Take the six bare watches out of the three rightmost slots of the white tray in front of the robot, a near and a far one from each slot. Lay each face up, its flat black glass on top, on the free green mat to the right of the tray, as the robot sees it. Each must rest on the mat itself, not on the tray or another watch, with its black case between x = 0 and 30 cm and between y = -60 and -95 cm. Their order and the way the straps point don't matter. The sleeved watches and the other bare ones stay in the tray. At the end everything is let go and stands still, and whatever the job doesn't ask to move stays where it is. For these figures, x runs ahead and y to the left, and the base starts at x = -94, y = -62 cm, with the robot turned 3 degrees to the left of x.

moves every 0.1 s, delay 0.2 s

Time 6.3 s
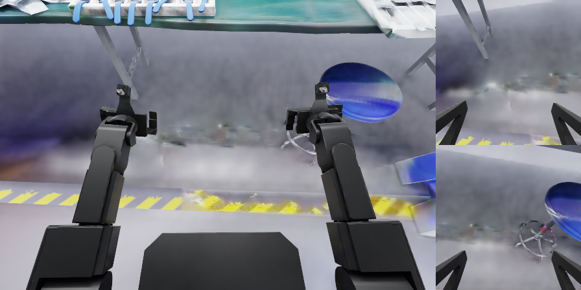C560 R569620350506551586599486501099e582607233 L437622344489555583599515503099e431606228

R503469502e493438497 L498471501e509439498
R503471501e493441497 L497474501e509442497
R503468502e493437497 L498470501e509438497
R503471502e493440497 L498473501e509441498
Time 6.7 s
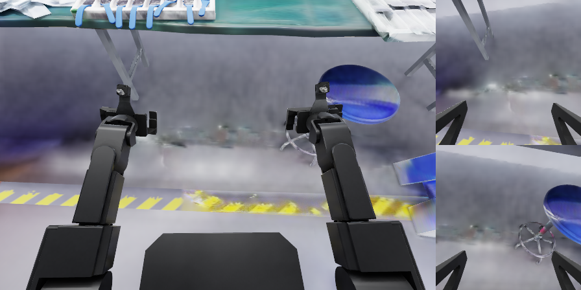C560 R569619350506551586599486501099e582607233 L437621344489554584599515503099e431606228

R503466502e493436497 L498469501e509437497
R503470502e493439497 L497472501e509440498
R503472503e493442497 L498474502e509443498
R503468502e493438497 L497471501e509439497
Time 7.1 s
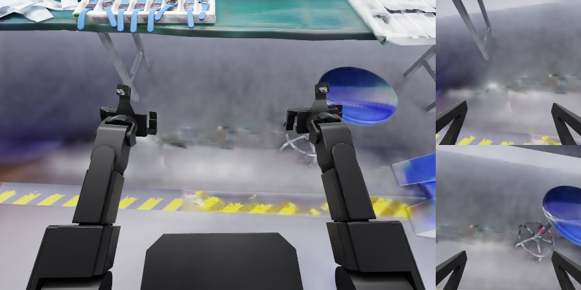C560 R569620350506551586599486501099e582607233 L437622344489554583599515503099e431606228

R503471501e493441497 L497474501e509442498
R503467502e493437497 L497470501e509438497
R503471502e493440497 L497473501e509441498
R503466502e493436497 L497469501e509437498
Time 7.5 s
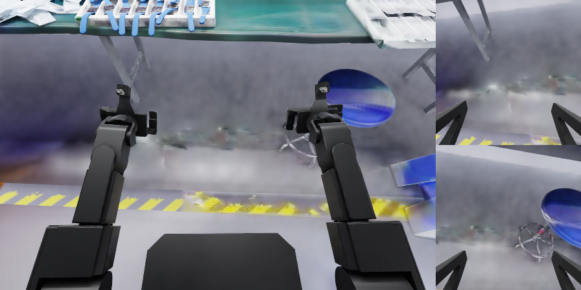C560 R569619350506551586599486501099e582607233 L437622344489554583599515503099e431606228

R503470502e493439497 L497472501e509440498
R503472503e493442497 L497475502e509443498
R503469502e493438497 L497471501e509439497
R503472501e493441497 L498474500e509442498
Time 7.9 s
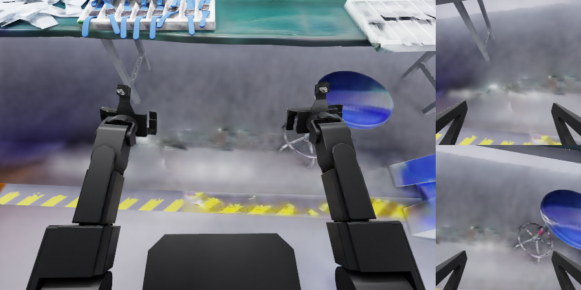C560 R569619350506550586599486501099e582607233 L437621344489554584599515503099e431606228

R503467502e493437497 L497470501e509438498
R503471502e493440497 L497473501e509441498
R503467502e493436497 L497469501e509437497
R503470502e493439497 L497472501e509440498
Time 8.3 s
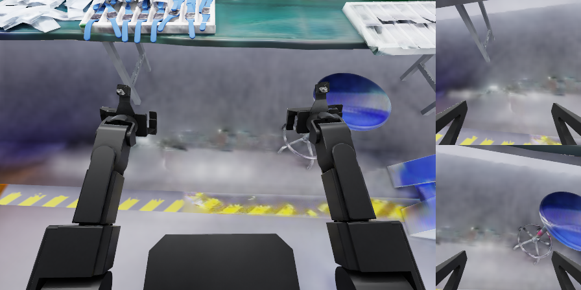C560 R569619350506551586599486501099e582607233 L437622344489554583599515503099e431606228

R503472502e493442497 L497475501e509443497
R503469502e493438497 L497471501e509439497
R503472502e493441497 L498474501e509442498
R503467502e493437497 L498470501e509438498
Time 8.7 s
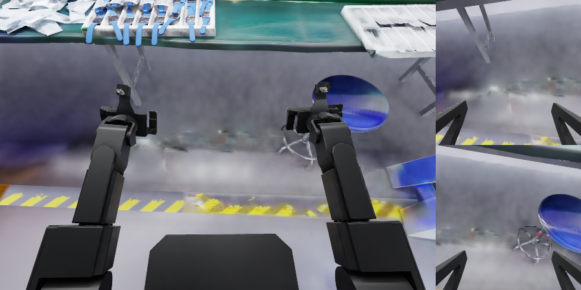C560 R569619350506550586599486501099e582607233 L437621344489554584599515503099e431606228

R503470502e493440497 L497473501e509441498
R503467502e493436497 L498469501e509437497
R503470502e493439497 L497472501e509440497
R503472502e493442497 L498475502e509443497
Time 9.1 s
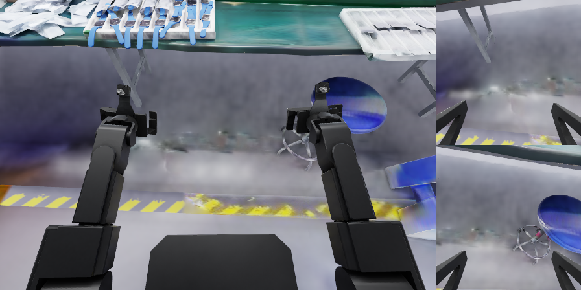C560 R569619350506551586599486501099e582607233 L437622344489554583599515503099e431606228

R503469502e493438497 L497471501e509439498
R503472502e493441497 L497474500e509442497
R503468502e493437497 L497470501e509438498
R503471501e493440497 L498473501e509441498
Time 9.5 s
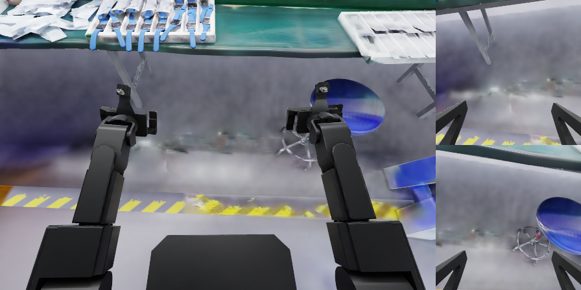C560 R569619350506550586599486501099e582607233 L437621344489554584599515503099e431606228

R503466502e493436497 L497469501e509437498
R503470502e493439497 L497472501e509440498
R503472502e493442497 L498475502e509443497
R503469502e493438497 L497471501e509439497
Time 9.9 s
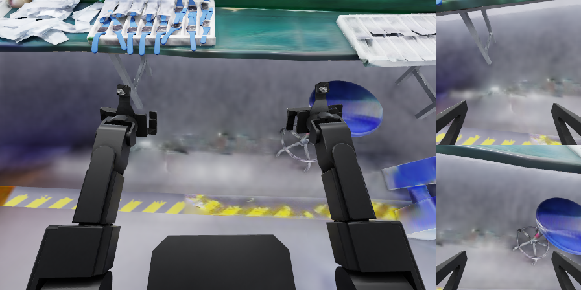C560 R569619350506551586599486501099e582607233 L437622344489555583599515503099e431606228

R503472501e493441497 L497474500e509442497
R503468502e493437497 L497470501e509438498
R503471502e493440497 L497473501e509441498
R503467502e493436497 L497469501e509437498
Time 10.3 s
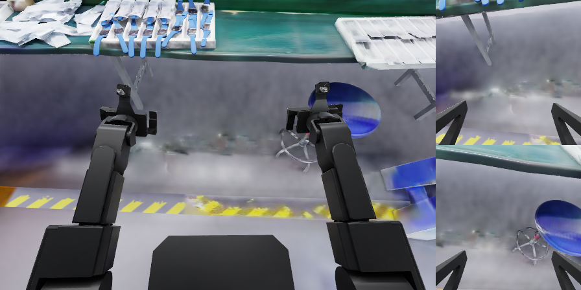C560 R569619350506551586599486501099e582607233 L437622344489554583599515503099e431606228

R503470502e493439497 L497472501e509440498
R503473502e493442497 L498475502e509443497
R503469502e493438497 L497471501e509439498
R503472501e493441497 L497474501e509442497
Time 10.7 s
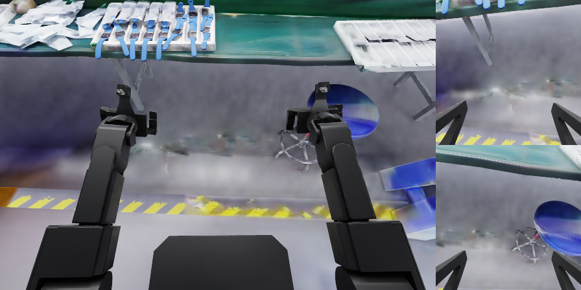C560 R569619350506550586599486501099e582607233 L437621344489554584599515503099e431606228

R503468502e493437497 L497470501e509438497
R503471502e493440497 L498473501e509441498
R503467502e493436497 L497469501e509437498
R503470502e493439497 L497472501e509440497
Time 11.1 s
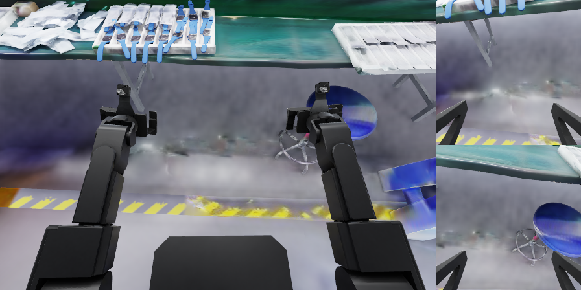C560 R569619350506551586599486501099e582607233 L437622344489554583599515503099e431606228

R503473502e493442497 L497475501e509443497
R503469502e493438497 L497471501e509439498
R503472501e493441497 L498474501e509442498
R503468502e493437497 L497470501e509438498
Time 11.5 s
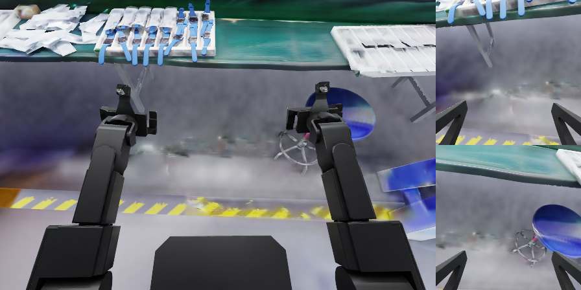C560 R569619350506550586599486501099e582607233 L437621344489554584599515503099e431606228

R503471502e493440497 L497473501e509441497
R503467502e493436497 L497469501e509437497
R503470502e493439497 L497472501e509440498
R503473502e493442497 L497475501e509443497
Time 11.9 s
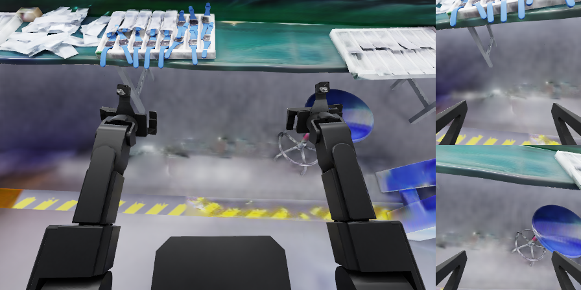C560 R569619350506551586599486501099e582607233 L437622344489554583599515503099e431606228

R503469502e493438497 L497471501e509439497
R503472501e493441497 L498474501e509442498
R503468502e493437497 L497470501e509438498
R503471502e493440497 L497473501e509441498
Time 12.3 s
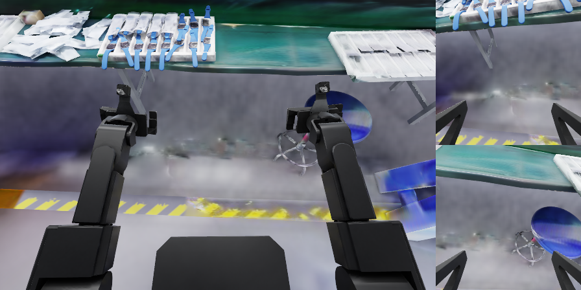C560 R569619350506551586599486501099e582607233 L437621344489554583599515503099e431606228

R502467502e493436497 L497469501e509437498
R503470502e493439497 L497472501e509440498
R503473502e493442497 L497475501e509443497
R503469502e493438497 L497471501e509439497
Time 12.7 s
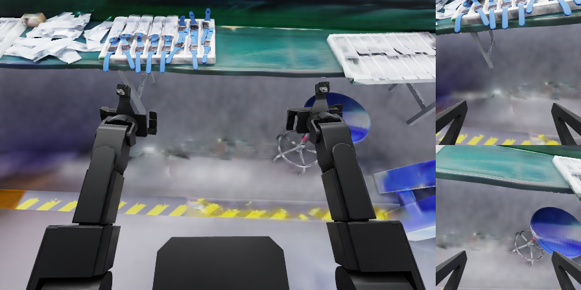C560 R569619350506551586599486501099e582607233 L437622344489555583599515503099e431606228

R503472501e493441497 L498474501e509442498
R503468502e493437497 L497470501e509438498
R503471501e493440497 L497473501e509441498
R503473502e492442497 L497475501e509442498
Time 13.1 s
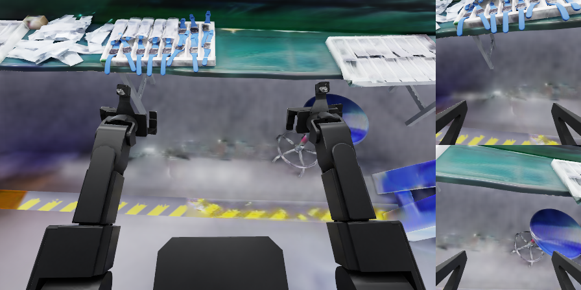C560 R569619350506551586599486501099e582607233 L437621344489554583599515503099e431606228

R503476502e493445497 L497478501e509445497
R503479501e493448497 L497481501e509448498
R503482500e493451497 L498484500e509451498
R503483500e493454497 L498485499e508454498
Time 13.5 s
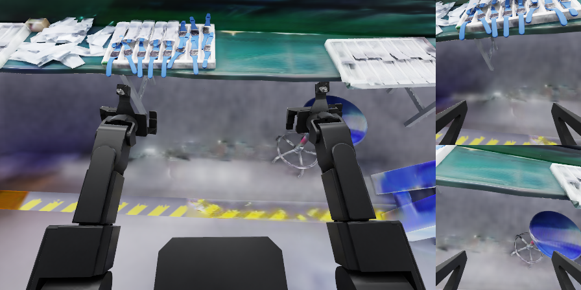C560 R569619350506549587599486502099e582607233 L437622345490553584599515503099e431606228

R502483500e493456497 L499484500e508457498
R502484500e493459497 L499484500e508460498
R500484500e493462497 L500485499e508463498
R499484500e493465498 L500484499e507465498
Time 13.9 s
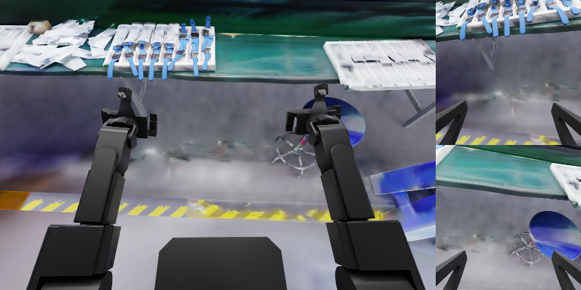C560 R570622351506550587599486502099e582607233 L436625345489554583599516503099e431606228

R499483500e495468498 L501484499e505468498
R501483499e496470498 L500484500e504471499
R500483500e497473499 L500484500e503473499
R500484499e498476499 L500484499e502476499
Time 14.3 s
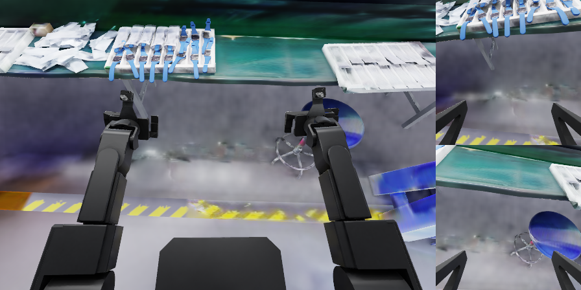C560 R570625351506550587599486501099e581607233 L436628345489554584599515503099e432606228

R499485499e499479499 L500483500e501479499
R500485499e499482499 L500484500e501482500
R499487499e499485499 L500487500e501485500
R500490499e499488499 L501490500e501488500
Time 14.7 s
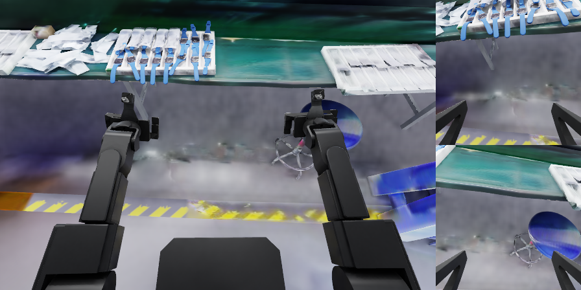C560 R570626351506550586599486501099e580607233 L436629345489554583599515503099e432607228

R499493499e499491499 L500493500e501491500
R500496499 L500496500
R499499500 L501498500
hold
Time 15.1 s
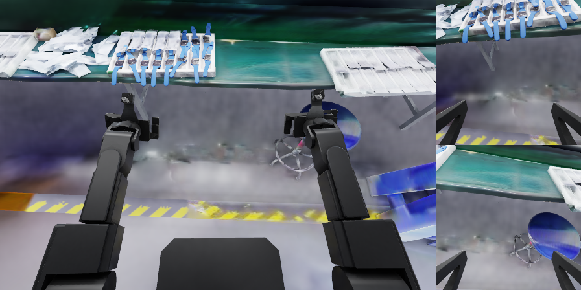C560 R570626351506550586599486501099e580607233 L436629345489554584599515503099e432607228

hold
B505499500
B510499500
B515499500
B519498500
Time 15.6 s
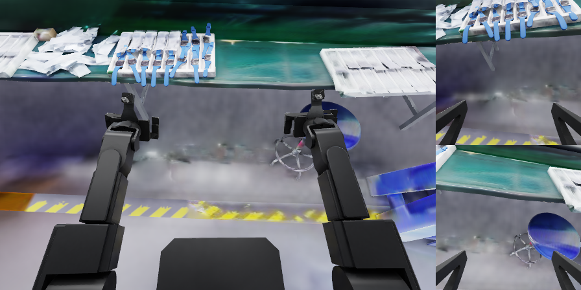C560 R570626351506550587599486501099e580607234 L436629345489554584599515503099e432607228

B520498500
B520497500
B520497500
B520497500
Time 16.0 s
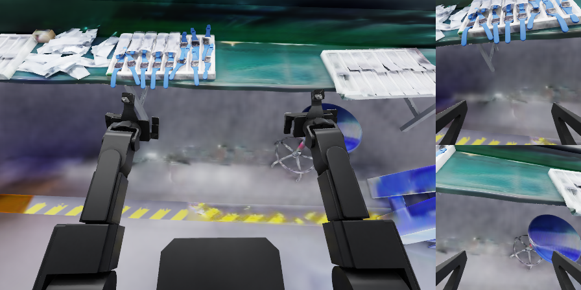C560 R570626351506550587599486501099e580607233 L436629345489554584599515503099e433607228

B521497500
B521497500
B521497500
B521497500
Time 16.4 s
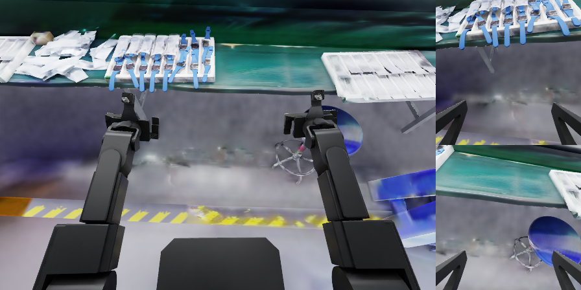C560 R570626351506550587599486501099e580607233 L436629345489554584599515503099e433607228

B520497500
B520497500
B520497500
B520497500
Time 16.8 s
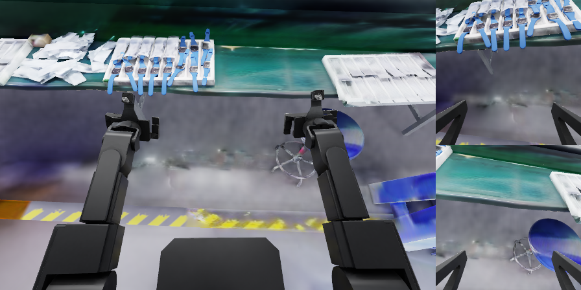C560 R570626351506550587599486501099e580607233 L436629345489554584599515503099e433607228

B521497500
B521497500
B521497500
B521497500
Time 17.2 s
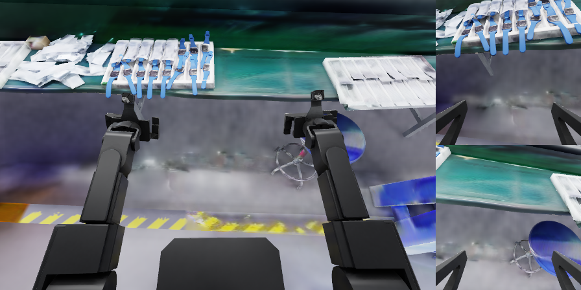C560 R570626351506550587599486501099e580607233 L436629345489554584599515503099e433607228

B520497500
B520497500
B520497500
B520497500
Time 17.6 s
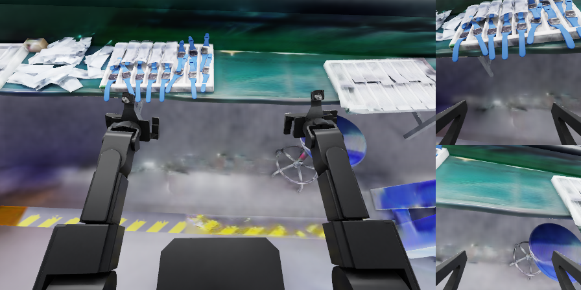C560 R570626351506550587599486501099e580607233 L436629345489554584599515503099e433607228

B521497500
B521497500
B521497500
B521497500
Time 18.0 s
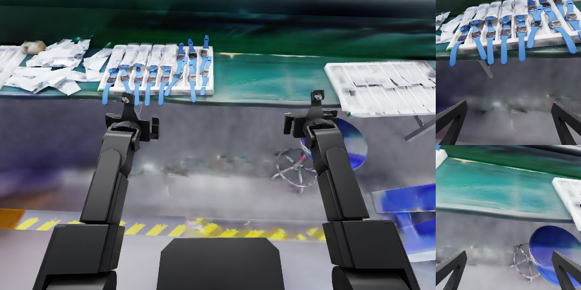C560 R570626351506550587599486501099e580607233 L436629345489554584599515503099e433607228

B520497500
B520497500
B520497500
B520497500
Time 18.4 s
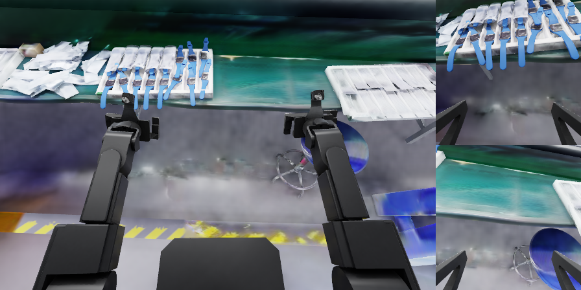C560 R570626351506550587599486501099e580607233 L436629345489554584599515503099e433607228

B521497500
B521497500
B521497500
B521497500
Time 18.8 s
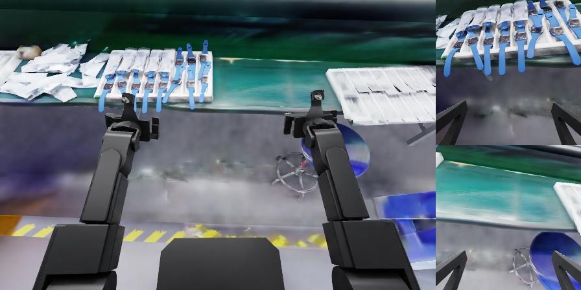C560 R570626351506550587599486501099e580607233 L436629345489554584599515503099e433607228

B520497500
B520497500
B520497500
B520497500
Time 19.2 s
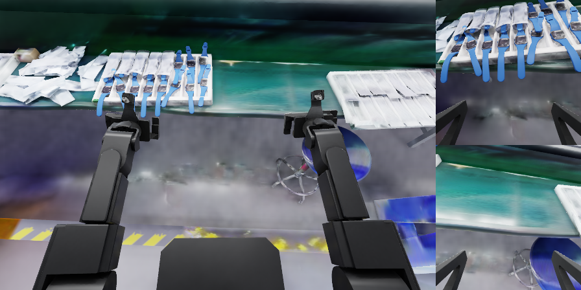C560 R570626351506550587599486501099e580607233 L436629345489554584599515503099e433607228

B520497500
B521497500
B521497500
B521497500
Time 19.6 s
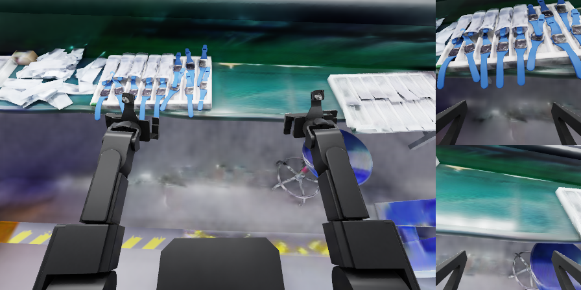C560 R570626351506550587599486501099e580607233 L436629345489554584599515503099e433607228

B521497500
B520497500
B520497500
B520497500
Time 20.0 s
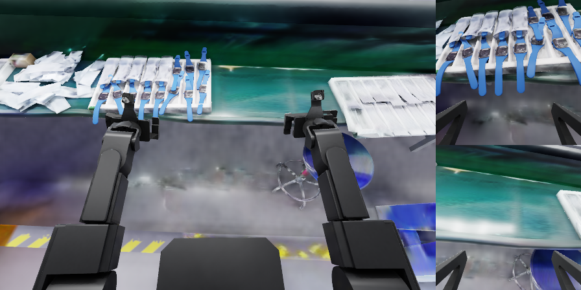C560 R570626351506550587599486501099e580607233 L436629345489554584599515503099e433607228

B520497500
B521497500
B521497500
B521497500
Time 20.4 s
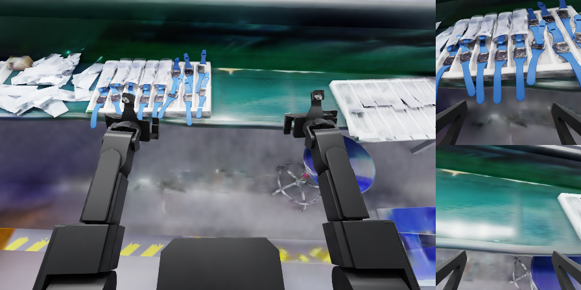C560 R570626351506550587599486501099e580607233 L436629345489554584599515503099e433607228

B521497500
B521497500
B520497500
B520497500
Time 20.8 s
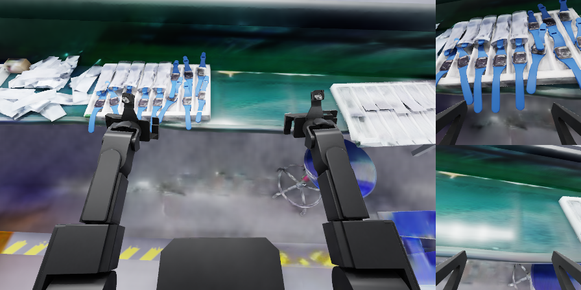C560 R570626351506550587599486501099e580607233 L436629345489554584599515503099e433607228

B520497500
B520497500
B521497500
B521497500
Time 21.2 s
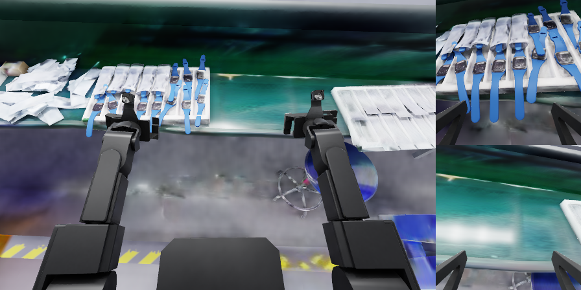C560 R570626351506550587599486501099e580607233 L436629345489554584599515503099e433607228

B521497500
B521497500
B520497500
B520497500
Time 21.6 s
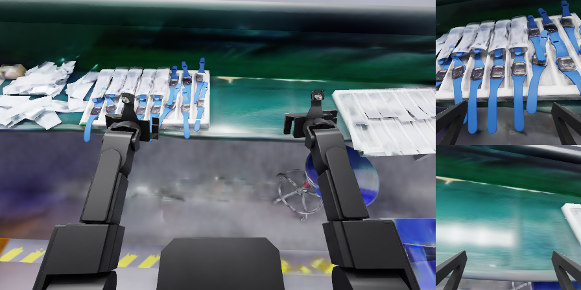C560 R570626351506550587599486501099e580607233 L436629345489554584599515503099e433607228

B520497500
B520497500
B521497500
B521497500
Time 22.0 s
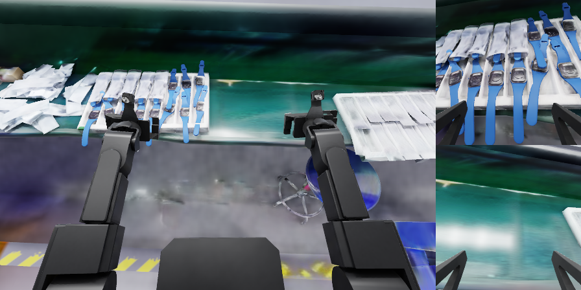C560 R570626351506550587599486501099e580607233 L436629345489554584599515503099e433607228

B521497500
B521497500
B520497500
B520497500
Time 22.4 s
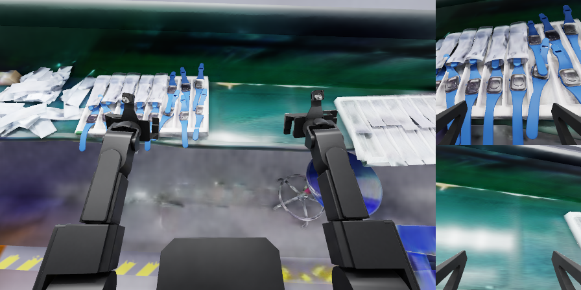C560 R570626351506550587599486501099e580607233 L436629345489554584599515503099e433607228

B520497500
B520497500
B521497500
B521497500
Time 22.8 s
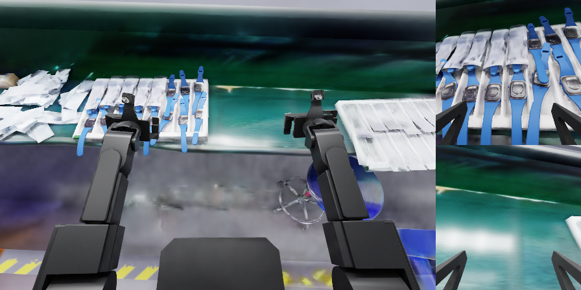C560 R570626351506550587599486501099e580607233 L436629345489554584599515503099e433607228

B521497500
B521497500
B520497500
B520497500
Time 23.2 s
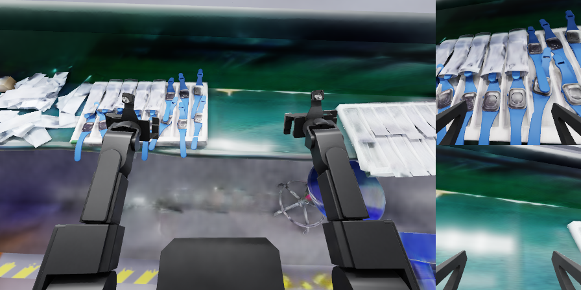C560 R570626351506550587599486501099e580607233 L436629345489554584599515503099e433607228

B520497500
B520497500
B521497500
B521497500
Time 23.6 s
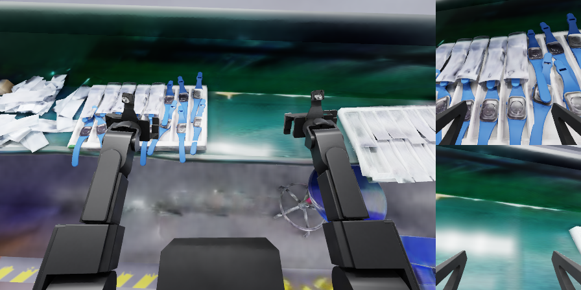C560 R570626351506550587599486501099e580607233 L436629345489554584599515503099e433607228

B521497500
B521497500
B520497500
B520497500
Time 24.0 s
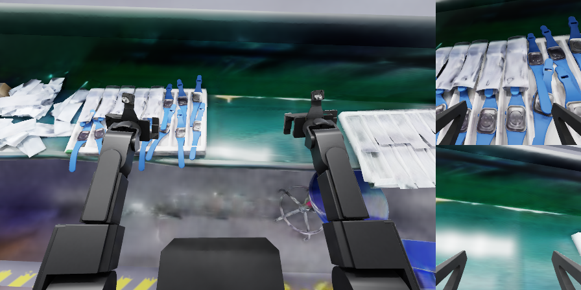C560 R570626351506550587599486501099e580607233 L436629345489554584599515503099e433607228

B520497500
B520497500
B521497500
B521497500
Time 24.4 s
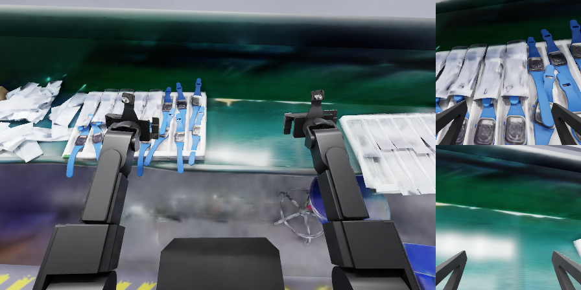C560 R570626351506550587599486501099e580607233 L436629345489554584599515503099e433607228

B521497500
B521497500
B520497500
B520497500
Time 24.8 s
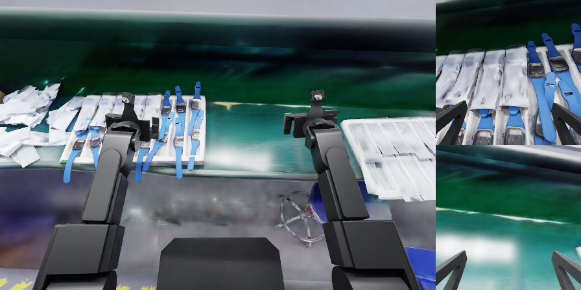C560 R570626351506550587599486501099e580607233 L436629345489554584599515503099e433607228

B520497500
B520497500
B521497500
B521497500
